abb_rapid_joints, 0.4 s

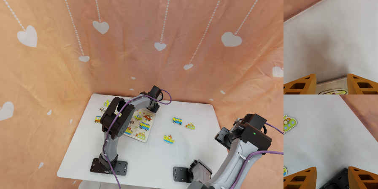R joints -40 52 64 -81 0 0, 128 -338 210, 27 -23 -93, -65 -76 0, 34. L joints -30 111 75 -28 0 -1, 390 0 55, 38 -22 -90, -49 -87 0, 33. Camera -109 62 811, 63 3 -78, 9 -100 3
T_ROB_R: MoveAbsJ [-40.3,51.8,63.9,-81.2,-0.1,-0.1], vmax, fine, tool0;
T_ROB_R: g_MoveTo 33.6;
T_ROB_L: MoveAbsJ [-30.3,110.9,75.3,-28.4,-0.3,-0.9], vmax, fine, tool0;
T_ROB_L: g_MoveTo 33.2;

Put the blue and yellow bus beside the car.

T_ROB_R: g_MoveTo 33.8;
T_ROB_L: MoveAbsJ [-39.2,114.4,82.8,-29.1,-0.4,-0.8], vmax, fine, tool0;
T_ROB_L: g_MoveTo 33.8;
